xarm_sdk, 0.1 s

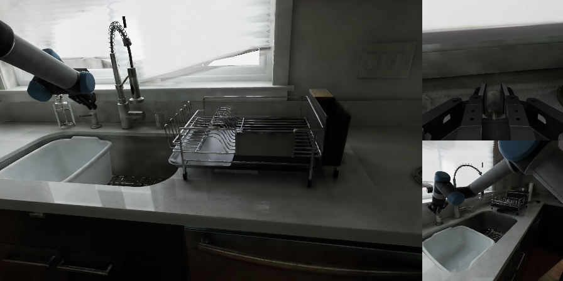R 710 547 347, 54 19 -82, 35 -94 1, 18. Camera 99 -608 660, 72 56 -40, 59 -80 -6
arm.set_servo_cartesian([710.2, 546.8, 347.0, 179.6, -34.7, 20.5])
arm.set_gripper_position(182)

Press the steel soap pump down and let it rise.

arm.set_servo_cartesian([709.3, 546.6, 339.8, 179.6, -34.6, 20.5])
arm.set_gripper_position(184)
